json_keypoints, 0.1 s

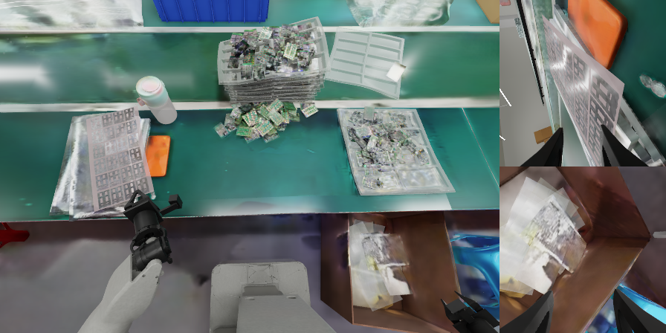R 87 -631 -66, 56 -16 -81, 54 -67 51, 49. L 435 392 101, 78 47 -41, -41 -11 -91, 30. Camera 294 72 715, 35 -3 -94, -3 -100 2
{"right": {"points": [19.4, -611.2, 31.1, 68.6, -607.5, -83.6, 105.6, -653.7, -48.6]}, "left": {"points": [341.5, 335.0, 149.7, 425.0, 388.9, 78.0, 445.4, 394.1, 123.0]}}

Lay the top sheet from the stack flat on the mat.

{"right": {"points": [19.6, -611.1, 31.0, 68.6, -606.9, -83.9, 106.2, -653.8, -48.4]}, "left": {"points": [342.1, 320.1, 127.7, 426.9, 373.9, 57.4, 445.9, 380.4, 103.0]}}
